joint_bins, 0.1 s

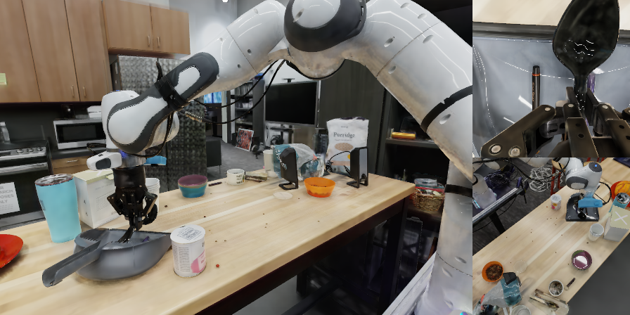R joints 12 43 23 -86 -17 124 -93, 607 366 60, -2 1 -100, -74 -67 1, 14. Camera -27 520 385, 76 -60 -24, -63 -78 -2

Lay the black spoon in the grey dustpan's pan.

129 128 128 127 128 129 129 0
